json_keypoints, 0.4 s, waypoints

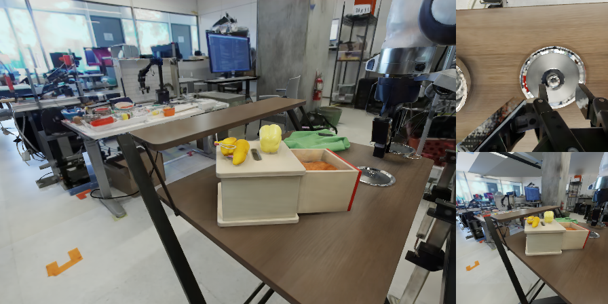R 474 -29 75, 0 -1 -100, 1 100 -1, 37. Camera 365 560 283, 68 -62 -39, -68 -73 -3
{"arm": {"points": [474.1, -27.1, 195.0, 473.4, -57.0, 75.4, 474.2, -0.1, 74.7]}}

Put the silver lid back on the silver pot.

{"arm": {"points": [482.9, -29.2, 155.1, 482.3, -57.9, 35.2, 483.3, -1.0, 35.1]}}
